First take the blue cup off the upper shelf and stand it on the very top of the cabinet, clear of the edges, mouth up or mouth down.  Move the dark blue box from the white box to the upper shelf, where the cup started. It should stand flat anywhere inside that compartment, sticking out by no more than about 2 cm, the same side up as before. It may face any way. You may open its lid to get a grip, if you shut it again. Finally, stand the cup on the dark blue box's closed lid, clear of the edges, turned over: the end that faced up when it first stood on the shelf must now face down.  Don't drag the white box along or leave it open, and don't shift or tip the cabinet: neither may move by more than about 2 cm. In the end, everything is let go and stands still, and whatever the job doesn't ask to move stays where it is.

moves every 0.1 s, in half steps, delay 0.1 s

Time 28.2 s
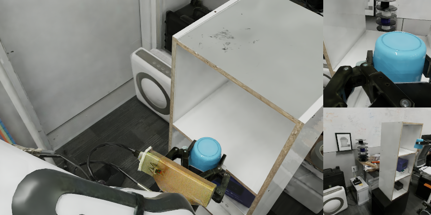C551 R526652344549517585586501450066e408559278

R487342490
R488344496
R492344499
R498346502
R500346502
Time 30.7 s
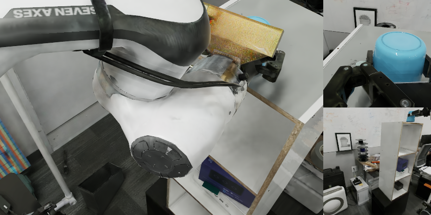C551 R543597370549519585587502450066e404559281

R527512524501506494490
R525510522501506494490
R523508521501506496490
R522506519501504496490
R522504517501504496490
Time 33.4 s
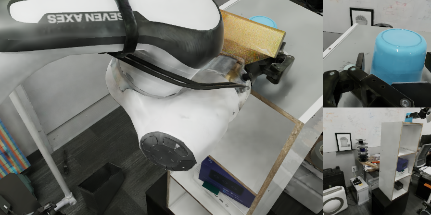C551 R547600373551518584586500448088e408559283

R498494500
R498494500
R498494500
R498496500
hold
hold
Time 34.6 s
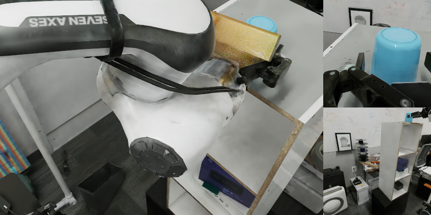C551 R544599369552517583585499447088e404559281

R440494417
R436496417502494502500
R432500418502494502500
R432502418502494502500
R432512418504494503500
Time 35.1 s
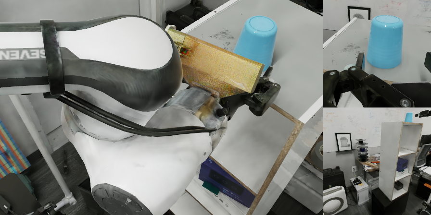C551 R536599353553518583584498446088e391560276

R432520418504494503500
R441522430501496504500
R447540443
R454556452
R464554465502494502500
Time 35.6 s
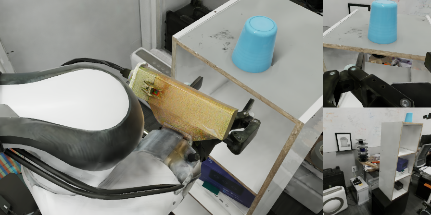C551 R527603340553518583584499446088e380563272

R475566475
R486574482
R492582487503496496500
R499586490503498494500
R507590493505500495500
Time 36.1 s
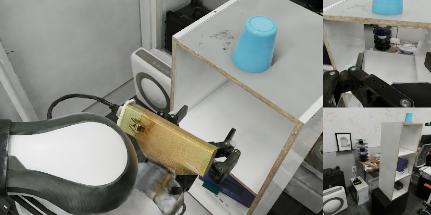C551 R522616337552520583585501447088e379563271

R511592493505500495500
R513592492
R515592492
R517592490503502496500
R519562490503502494500
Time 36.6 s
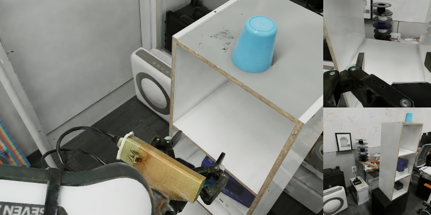C551 R521637336552520583585501447088e387561272

R519562492505502495500
R517564490505502495500
R518578488505502495500
R518560488505502495500
R520566488505502495500
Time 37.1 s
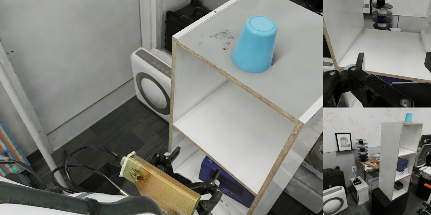C551 R520651336553520583584501446088e398559275

R520572488503502494500
R520584488503502494500
R520594488503504494500
R520598486505504495500
R522602487503504494500
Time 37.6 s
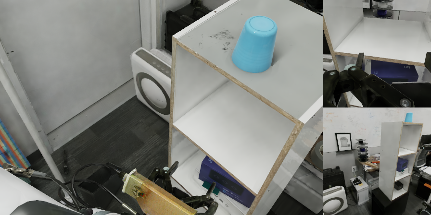C551 R520665335553520583584501446088e411559278

R524572487503504494500
R526572485503504492500
R530574486503504492500
R530586486503504492500
R528598486501506494500
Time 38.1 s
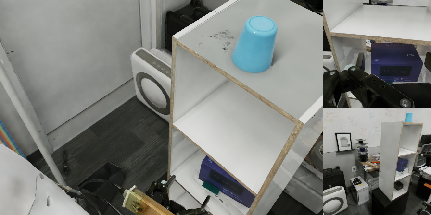C551 R519680335553519583584502446088e427563281

R528606486501506494500
R528608486501504494500
R530580486501504494500
R530580484501504494500
R530582486501504492500
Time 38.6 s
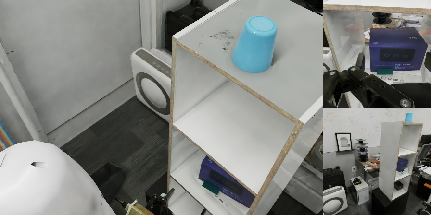C551 R519697334554520582583502445088e445570285

R528586486503504492500
R526574485503504492500
R524570487501504494500
R524562487501504494500
R524552489501504492500
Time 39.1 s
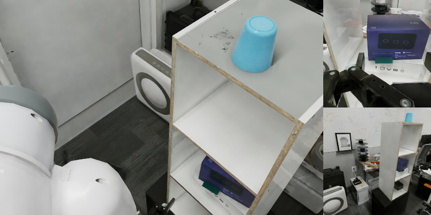C551 R519710333554520582583502444088e457579287

R523544491501504492500
R521538491503506492500
R519532490503504492500
R519528490503504494500
R519526490501504494500
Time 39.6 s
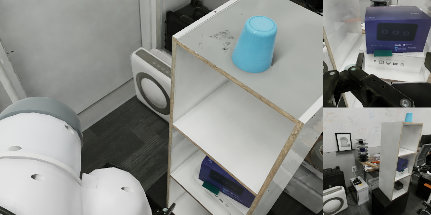C551 R520717333555519581583502444088e463585288

R519524492501504494500
R517524492501504492500
R517520494503504492500
R517516492503504492500
R517510492503504494500
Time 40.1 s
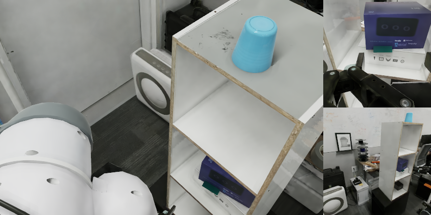C551 R520720333555520581583502444088e466588289

R517508492501504494500
R517504494501504494500
R517504494501504494500
R513504494503504494500
R509506495
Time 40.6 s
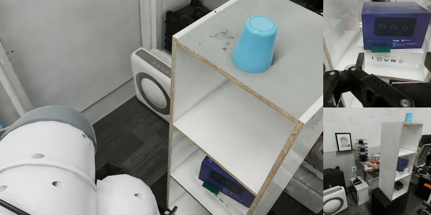C551 R521720332556519581582501443088e467589288

R504506497
hold
hold
R500496502
R498496502
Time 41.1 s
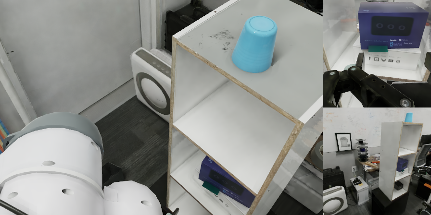C551 R522721332557517580582500442088e468591288

R498496500
R498496500
R498496500
R498496500
R498496500
R498496500
R500496502496498497500
R503494504493498493500
R509492511486496486495
R516492518479494479495
R521492527471492472491
R526494532466490467500
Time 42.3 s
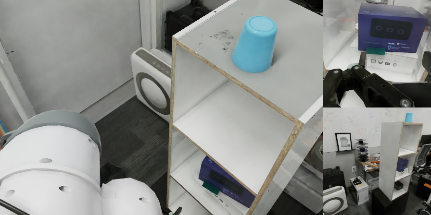C551 R524720333557517580582490444082e468590289

R528496534463488463491
R530496534461488463500
R532498532459488462491
R532498530459486462495
R533496529459486460491
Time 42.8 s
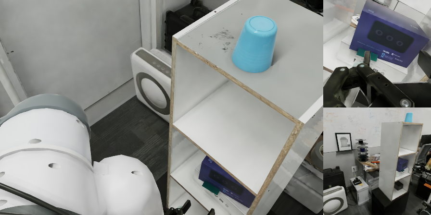C551 R528718339557520580579459454070e465588293

R533496527459486460500
R533498527461486461491
R533498527461486463495
R533498527459486460492
R533498527459486460495
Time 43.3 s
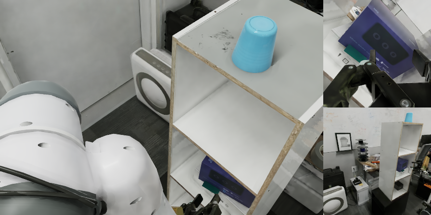C551 R534717345555523580567431473058e463587298

R533498529459486460491
R533498529459486460495
R533498527459484460491
R535498527461484461495
R533498525463484463490
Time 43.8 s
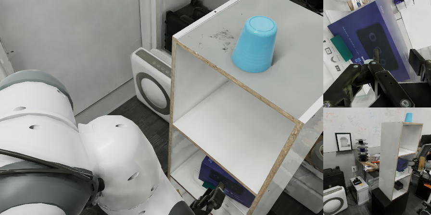C551 R539715350555526579548412496046e460586302

R529498522466486467495
R526502518469488472500
R519504511476492481500
R517504508480494483500
R517506508480494485500
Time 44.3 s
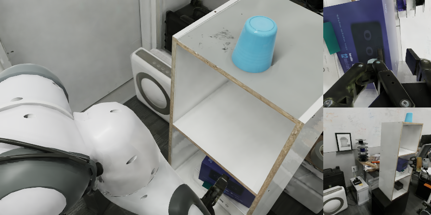C551 R543714355554529579530406514039e459586305

R519506511478494483500
R515506508482494485500
R515506508483494488495
R513506506483496490495
R512508504487496492500
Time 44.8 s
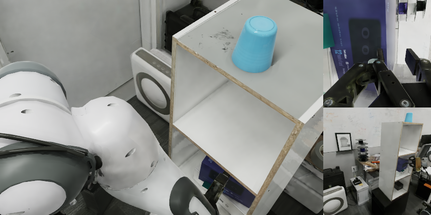C551 R545713356554530579522405522036e458586307

R510508501489498494500
R508508499490498497500
R506510499492500497500
R506510499492500499500
R506510499492500499500
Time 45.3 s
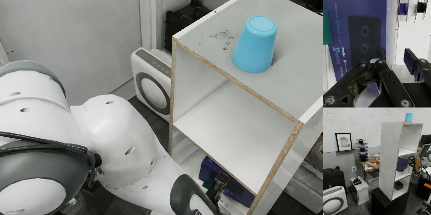C551 R546713357554531579519405524034e458586307

R504508501
R504506503
R502506500
R502504498
R502504498
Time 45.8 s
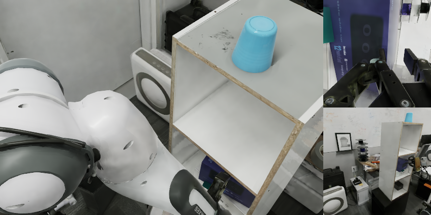C551 R546714357554533578519406527034e458586308

R502504498
R500504500
hold
hold
hold
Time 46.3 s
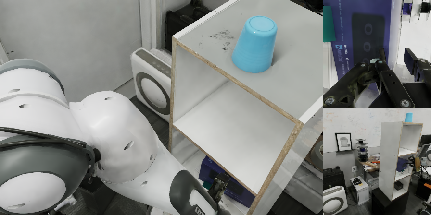C551 R546714356554533577519406528034e458586308

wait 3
R504500503
R506502503502498500500
R509502507
R509504509
R507502511
R505502511
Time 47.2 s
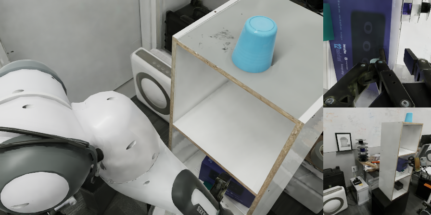C551 R548714357554533578518406528034e458587309

R504502513
R502500512
R503500510
R501502510
R499502508
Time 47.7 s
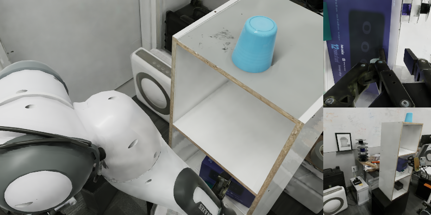C551 R549714358554533578517405528034e459588309

R499502506
R499502506501500504495
R499502506501500504495
R499500506501500504493
R501500506
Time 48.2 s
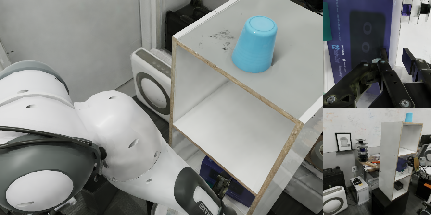C551 R549715359553533578517406528029e459588310

R501500504
hold
R502500500500500500495
R500500500500500500495
R500500500500500500494
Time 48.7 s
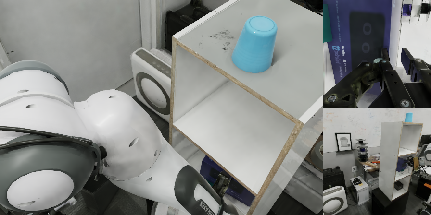C551 R549715360553533578519406527023e459588310

hold
hold
R502500500
R502500500500500500495
R502500500500500500495
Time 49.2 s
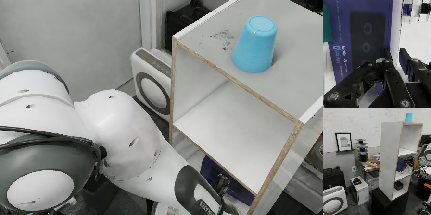C551 R549715360553533578519406527019e459588310

R502500500500500500494
hold
R500500500
R500500502
hold
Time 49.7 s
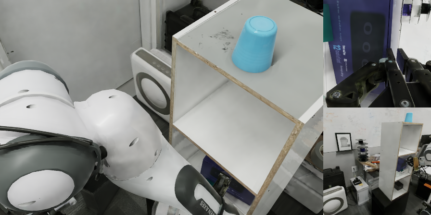C551 R549715360553533578519406527012e459588310

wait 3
R500500498
R499500496
R497500496500500500507
R497500496500500500507
R495500495500500500514
R495498495500500500508
R495498495500500500513
R497498496500500500506
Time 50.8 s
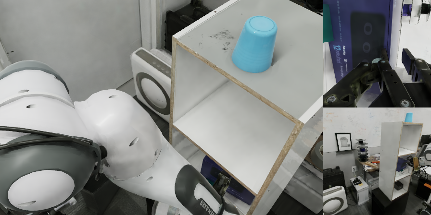C551 R549715360553533578519406527028e459588310

R497498496500500500505
R497498496
R496498497
R496498497
R496498497
R496498499
R496496499
R498496500
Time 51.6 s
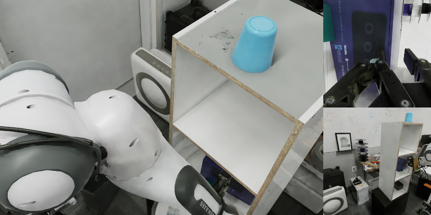C551 R549715360553533578519406527034e459588310

R498496500
R498494500
R498494500
R498494500
R498494500
R499494504
R503494506
R503496508
R505498511
R505500511
R505502511
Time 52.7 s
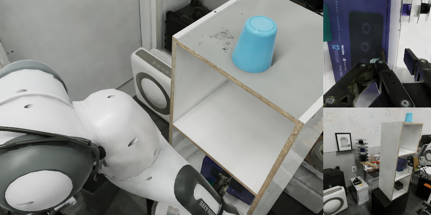C551 R549714360553533578519406527034e459588309

R505502509
R505502509
R505502509500500500495
R507502509500500500495
R507502509500500500493
R507504507
R505506505
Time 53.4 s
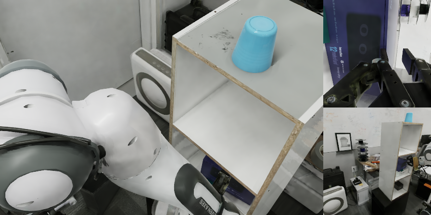C551 R549713361553532579518405527028e458588309

R504508503
R504508503498502500495
R504508503500502500495
R504506503500502500493
R504506503
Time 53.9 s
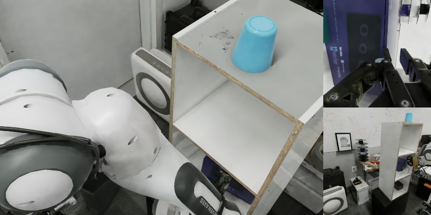C551 R550713361553533578518405527022e459588310

R504504503500500500495
R504504503
hold
hold
R500500500500500500495
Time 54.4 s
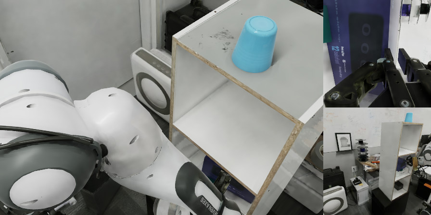C551 R550714362553532578518405527017e459588310

R500500500500500500495
R500500500500500500494
hold
hold
hold
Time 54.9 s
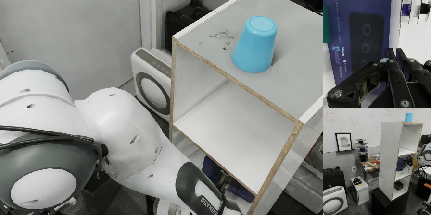C551 R550714362553533578518405527010e459589310

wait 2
R498498498
R499500496
R497500494500500500507
R495500491500500500507
R495500491500500500516
R493498489500500500510
R495498491500500500515
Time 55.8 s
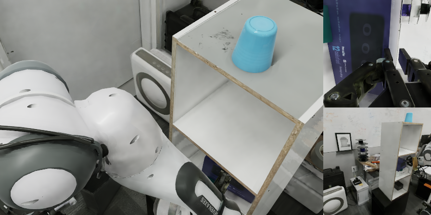C551 R550714362553533578518405527018e459589310

R495498491500500500507
R495498493500500500506
R495498493
R495498493
R495498493
R495498493
R495498495
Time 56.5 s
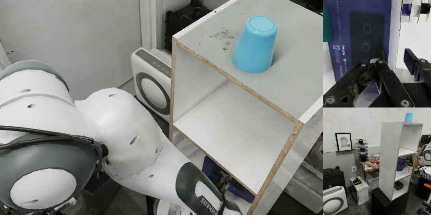C551 R550714361553533578518405527034e459589310

R494496497
R496494499
R496494499
R498492500
R498492500
R498492502
R496492501
R496494501
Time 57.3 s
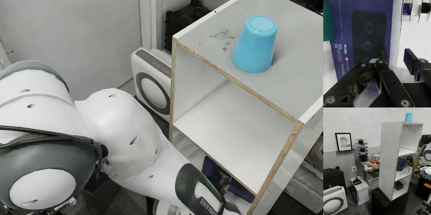C551 R550715361553533578519406527034e459588310

R496496499
hold
hold
hold
hold
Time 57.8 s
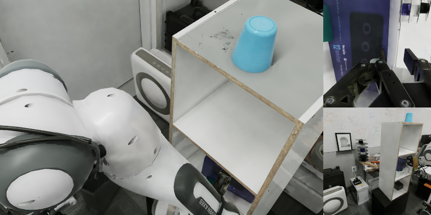C551 R549714361553532578518405527034e459588310

R503502504
R505504507
R507504509
R509504511
R508504513
R510504513
R510506513
R512506514
R513506512
R511508511
R511508510498500502495
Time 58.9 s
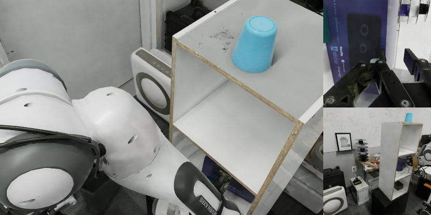C551 R550713362553532578518405526034e458588310

R511510510498500502495
R511510510498502502493
R507514507
R505514505
R506512503
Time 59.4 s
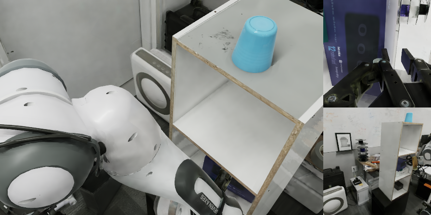C551 R551713363553532578517405527026e458588310

R506508503502502502495
R506504501502502500495
R504500501502502500494
R504496501
R502496500
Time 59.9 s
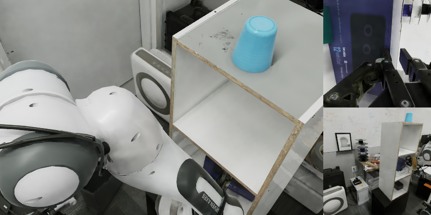C551 R551715363553533578519406527020e459589311

R502496500
R502496500500500500495
R502496500500500500495
R500496500500500500494
R500498500
